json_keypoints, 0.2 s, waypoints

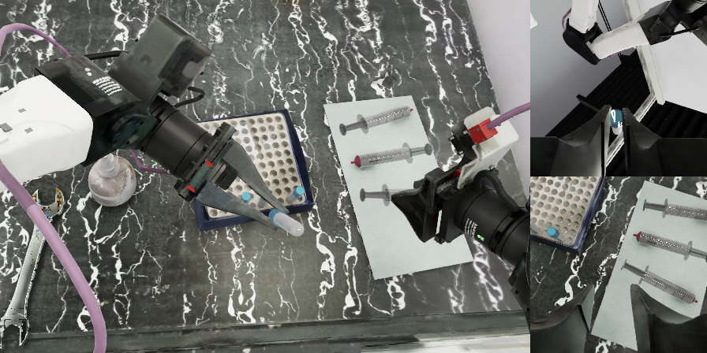R 262 -254 164, 73 46 -51, 53 -85 -1, 36. L 174 -51 284, -54 -83 -14, 77 -55 33, 14. Camera 23 15 703, 41 -13 -90, 1 -99 14
{"right": {"points": [175.0, -309.1, 225.9, 247.1, -230.0, 164.7, 277.0, -277.8, 164.1]}, "left": {"points": [238.6, 49.3, 300.3, 187.1, -59.9, 289.6, 161.3, -41.5, 278.4]}}

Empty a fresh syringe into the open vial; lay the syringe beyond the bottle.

{"right": {"points": [174.5, -307.9, 226.4, 247.5, -229.9, 165.2, 276.8, -277.2, 165.0]}, "left": {"points": [286.4, 21.0, 295.8, 245.8, -89.7, 271.2, 240.6, -82.0, 253.5]}}
